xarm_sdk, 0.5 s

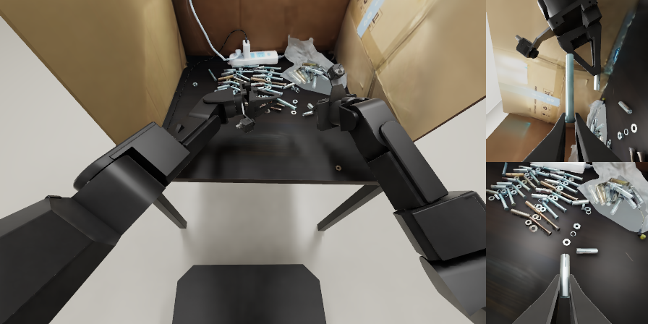R 638 -181 113, 72 24 -65, 33 -95 1, 10. L 654 -65 140, 12 -99 11, -19 -13 -97, 9. Base. Camera 220 25 555, 50 0 -87, -1 -100 0
right.set_servo_cartesian([637.7, -181.3, 113.3, 179.3, -49.2, 19.5])
right.set_gripper_position(83)
left.set_servo_cartesian([654.1, -65.3, 139.7, -83.7, -11.9, -174.4])
left.set_gripper_position(79)
base.move(0.0, 0.0, 0.0)

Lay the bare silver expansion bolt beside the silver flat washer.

right.set_servo_cartesian([691.7, -190.4, 84.7, 180.5, -50.1, 11.3])
right.set_gripper_position(0)
left.set_servo_cartesian([654.1, -65.3, 139.8, -83.6, -11.9, -174.5])
left.set_gripper_position(0)
